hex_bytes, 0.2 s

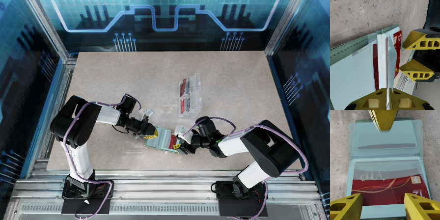R 46 907 373, -77 60 23, 27 -2 96, 41. L -50 896 400, 85 47 -23, 46 -88 -10, 3. Camera 933, -1 86 51, 100 1 0

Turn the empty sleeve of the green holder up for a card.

7FF7FD7FE8008008008D3800800800800800800FFF
